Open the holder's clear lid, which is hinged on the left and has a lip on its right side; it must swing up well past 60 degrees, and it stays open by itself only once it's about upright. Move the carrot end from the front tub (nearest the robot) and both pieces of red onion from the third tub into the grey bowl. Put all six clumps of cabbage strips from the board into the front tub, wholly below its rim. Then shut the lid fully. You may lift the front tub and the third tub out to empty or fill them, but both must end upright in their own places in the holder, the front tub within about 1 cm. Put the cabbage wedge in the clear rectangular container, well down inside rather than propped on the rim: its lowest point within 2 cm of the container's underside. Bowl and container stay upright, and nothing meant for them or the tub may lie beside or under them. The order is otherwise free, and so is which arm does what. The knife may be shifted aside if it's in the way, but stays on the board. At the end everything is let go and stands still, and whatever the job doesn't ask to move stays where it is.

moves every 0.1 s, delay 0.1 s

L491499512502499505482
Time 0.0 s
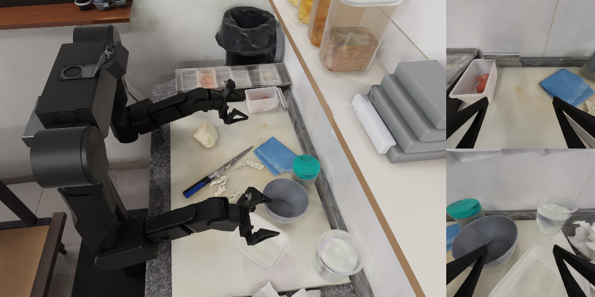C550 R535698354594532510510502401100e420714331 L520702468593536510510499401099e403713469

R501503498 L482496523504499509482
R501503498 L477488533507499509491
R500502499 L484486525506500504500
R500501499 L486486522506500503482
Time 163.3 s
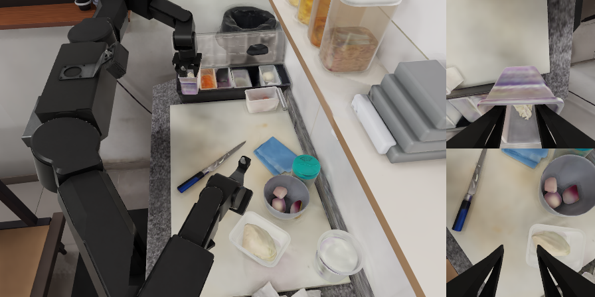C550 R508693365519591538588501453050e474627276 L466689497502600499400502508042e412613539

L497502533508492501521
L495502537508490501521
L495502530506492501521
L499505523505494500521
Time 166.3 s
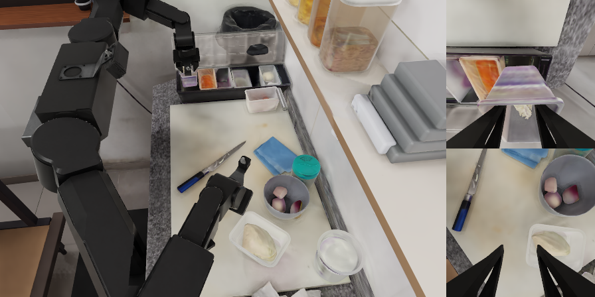C550 R508693365519591538588501453050e474627276 L462698518499598517401501488042e406614539

L502527494500502501521
L501519492499503502521
L501515497500503501521
L501516501500501500521
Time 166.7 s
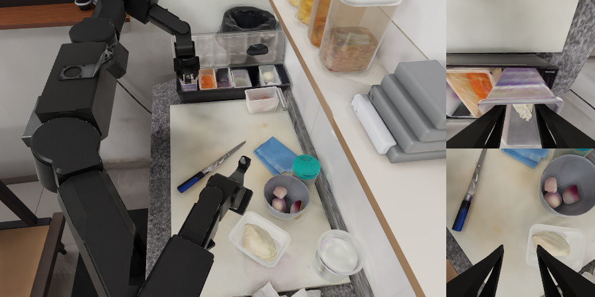C550 R508693365519591538588501453050e474627276 L462706517499599517401501489042e410615539

L501516499500501501521
L501510498501502502521
L501508497500502502521
L502509497500501501521
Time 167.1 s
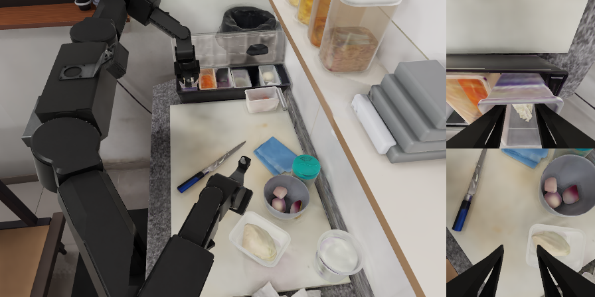C550 R508693365519591538588501453050e474627276 L462711518499598517401501489042e413616539

L501511498500501501521
L501510497500502501521
L501507497500502501521
L501507497500502501521
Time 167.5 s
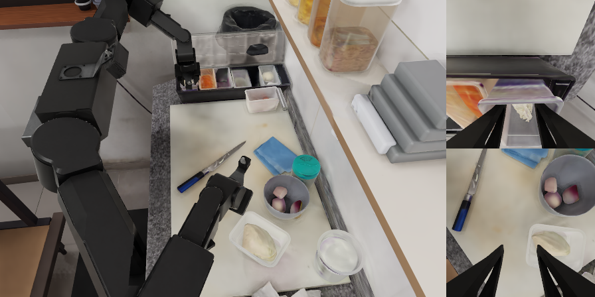C550 R508693365519591538588501453050e474627276 L462713518499598517401501488042e415616539

L501509497500502501521
L501507497500502501521
L501504497500501501521
L502502497500501500521
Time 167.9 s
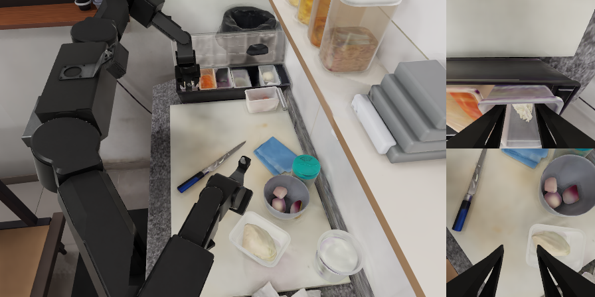C550 R508693365519591538588501453050e474627276 L462715518499598517401500489042e416617539

L501502498500501500521
L501502497500501501521
L501502497500502501521
L501502498500502500521
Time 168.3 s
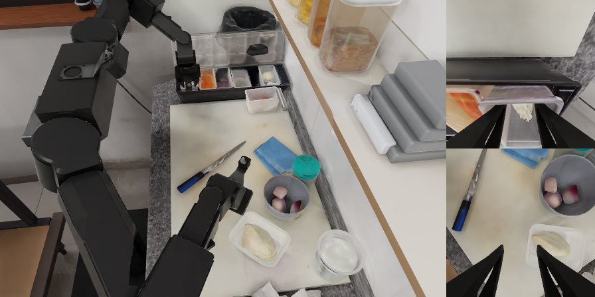C550 R508693365519591538588501453050e474627276 L462716518498598518401500489042e416617539

L502501498500501500521
L501500499500500500521
L501500499500500500521
L501499499500500500521
L501499499500500500521
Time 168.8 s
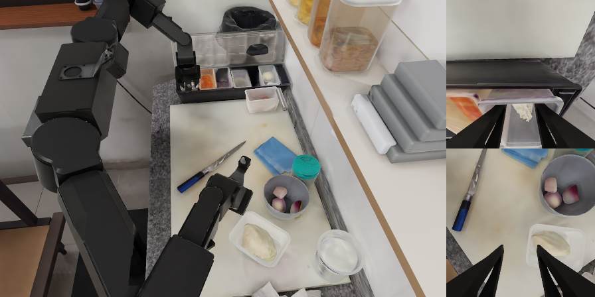C550 R508693365519591538588501453050e474627276 L462716518498598518400500490042e417617539

L501500499499500500521
L501500499500500500521
L501499501500500499521
L501499500500500500521
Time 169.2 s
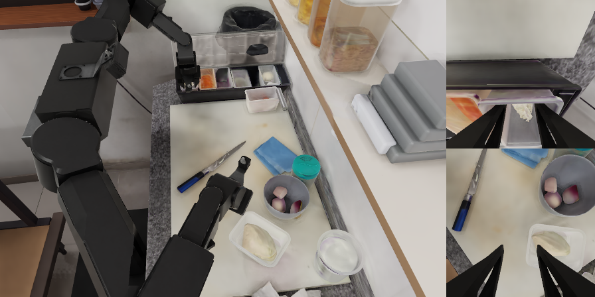C550 R508693365519591538588501453050e474627276 L462716517498598517400500490042e417617539

L500499501500500500521
L501500500500500499521
L501500501500500499521
L500499501500500500521
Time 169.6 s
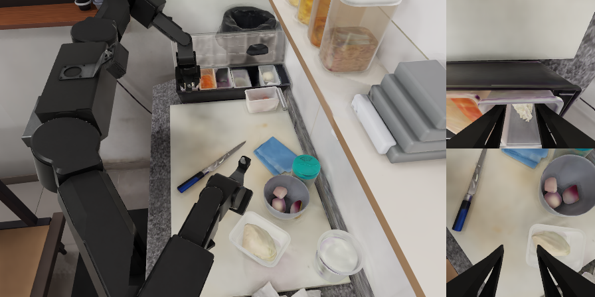C550 R508693365519591538588501453050e474627276 L463716517498598517400500490042e417617539

L500499501500500500521
L500500501500500500521
L499500500500500500521
L501501501500500500521
L502502501500500500521
L503503502500500500521
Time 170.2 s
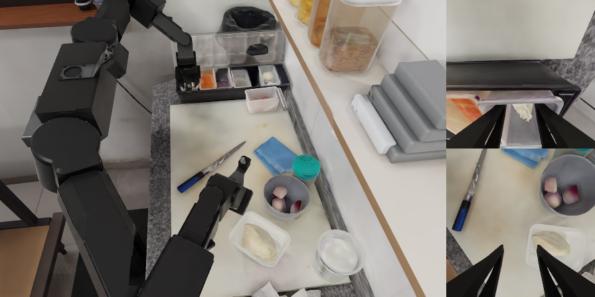C550 R508693365519591538588501453050e474627276 L463716517498599517400500490042e417617539

L503503501500500500521
L503503500501500500521
L501503499500501500521
L500502498500501501476
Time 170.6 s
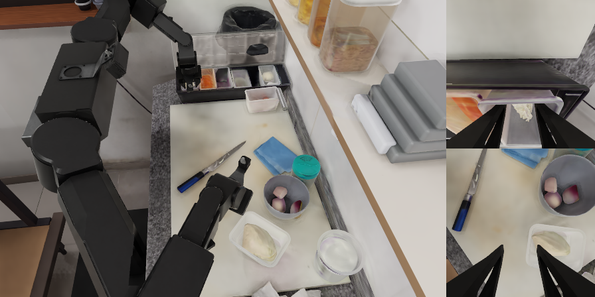C550 R508693365519591538588501453050e474627276 L464717518499599517401501490042e418617539

L500501499500500501476
L500502498500500501482
L500502499
L499501498
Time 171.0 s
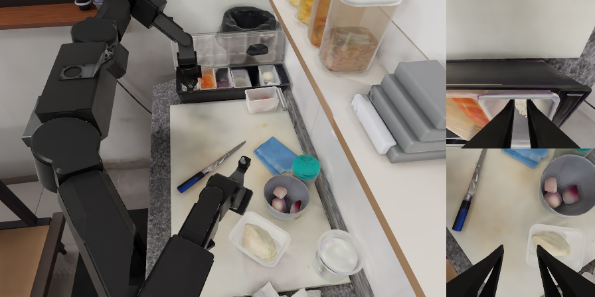C550 R508693365519591538588501453050e474627276 L464717518499598518401501490018e418617539

L500500500
hold
hold
hold
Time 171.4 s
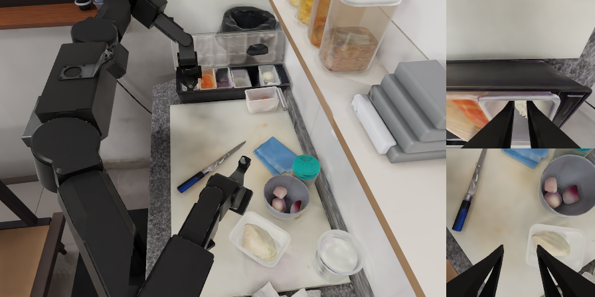C550 R508693365519591538588501453050e474627276 L464717518498598518401500490018e418617539

hold
L500478500
L500456500
L510441503500499494500
L508440502499498494500
L513454504498492492505
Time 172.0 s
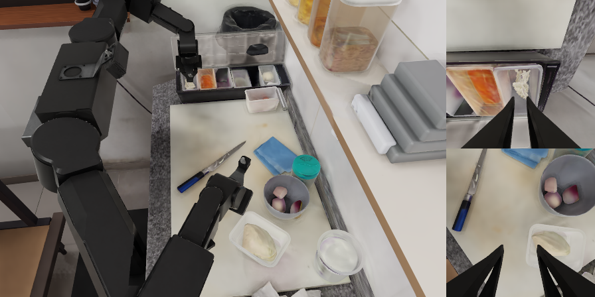C550 R508693365519591538588501453050e474627276 L464701518495598517401496489018e412615539

L521465507497486489505
L520471511495483490506
L523471518496481490500
L523471519497480490506
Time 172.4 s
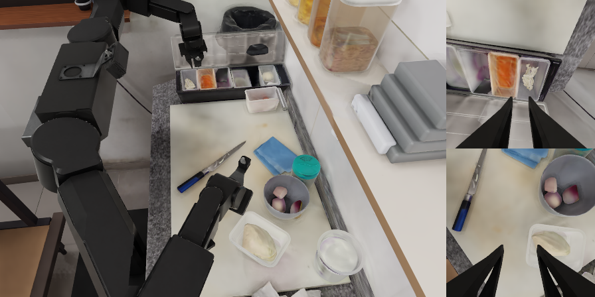C550 R508693365519591538588501453050e474627276 L472688518502599510404505473025e406613539

L524472518497481490500
L523471516496482490506
L524471516496482490500
L524472515496482490506
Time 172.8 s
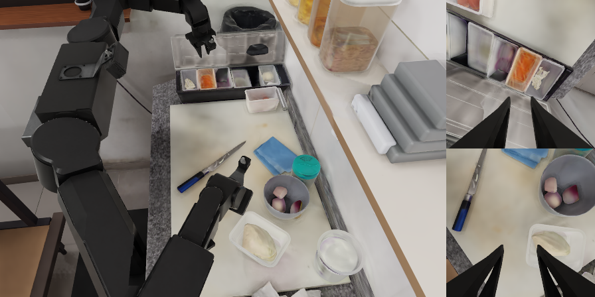C550 R508693365519591538588501453050e474627276 L481678523511599506415513448031e405613539

L523474516496482490500
L522475515496483490506
L522476515496483491500
L521479515496484491506
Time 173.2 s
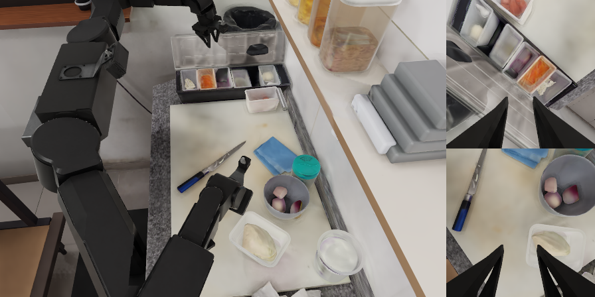C550 R508693365519591538588501453050e474627276 L490669528522598504434518427038e404612539

L521481516496484490500
L521482520494485492510
L522482524494487494509
L522484525496489495505
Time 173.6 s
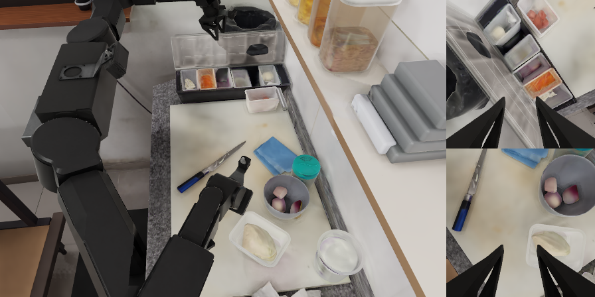C550 R508693365519591538588501453050e474627276 L497664535529596502453516413048e406612539

L516489523496492496511
L511494521496493497511
L508496520497493498506
L507498515498495498500
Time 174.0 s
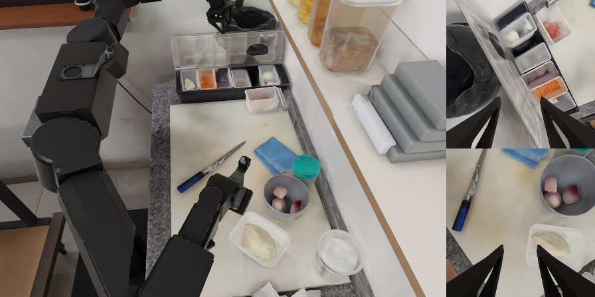C550 R508693365519591538588501453050e474627276 L503662543533595500464513408060e410611539

L506498511498497498500
L504500509498497499500
L504500509499497500500
L504500507499498500500
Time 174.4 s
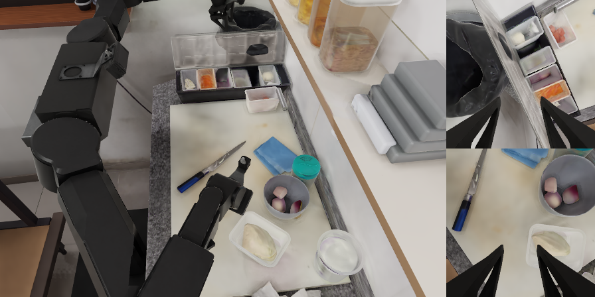C550 R508693365519591538588501453050e474627276 L505661547534594499468511406061e412611539

L504499507499498499500e503505501
L503500507498497499500e502505501
L502498505
L502496503
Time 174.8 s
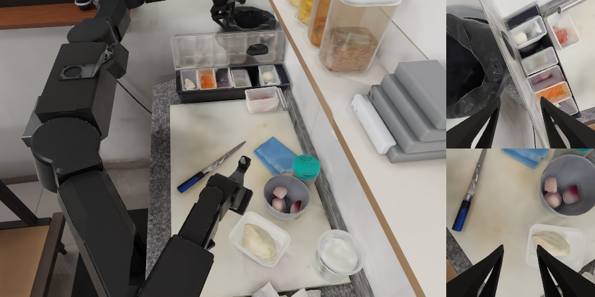C550 R508693365519591538588501453050e474627276 L506662549534594499471509405061e413612539

L502497500
L502497500
L501497500
L501497500
L501497500
L501497500
L501497500
L501498500
hold
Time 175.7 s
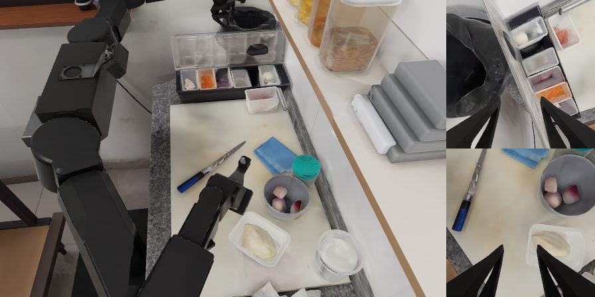C550 R508693365519591538588501453050e474627276 L506662550534594499472509405061e413612539

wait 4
L500513499
L500527498
L496539497
L494544495501501504500
L495532493501502503500
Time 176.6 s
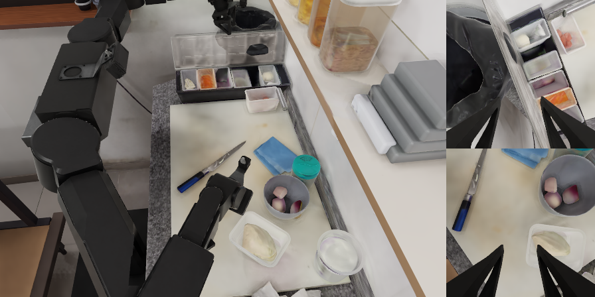C550 R508693365519591538588501453050e474627276 L508669550538592499474510404061e414613539

L495523489501502503500
L498513477508502502500
L498511465515503502500
L497513449516507502500
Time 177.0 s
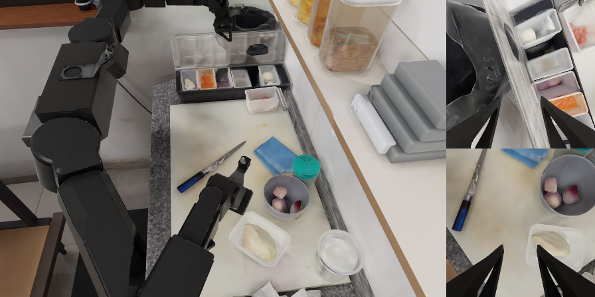C550 R508693365519591538588501453050e474627276 L509675549537592509477519404061e415613539

L495517449517507502500
L493517461509506503500
L494519460509507503500
L496520464516504502500
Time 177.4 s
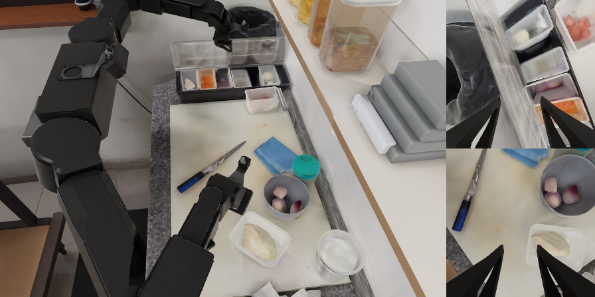C550 R508693365519591538588501453050e474627276 L509677537538588529476540411061e417614539

L494521462508506504500
L495524460509508504500e520512498
L493524471516504501500e525516497
L493523469508505503500
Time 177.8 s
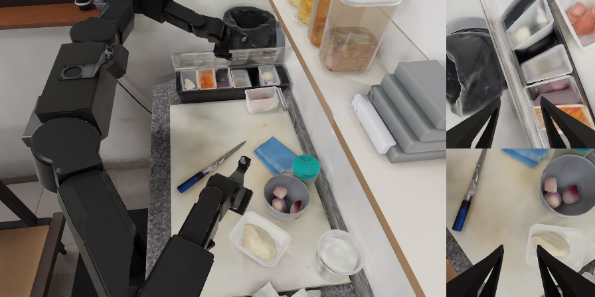C550 R508693365519591538588501453050e474627276 L509683529538580547475558422061e424617538

L496524466508507504500
L495525476515503501500
L490538471514505504500
L490539470512506505500
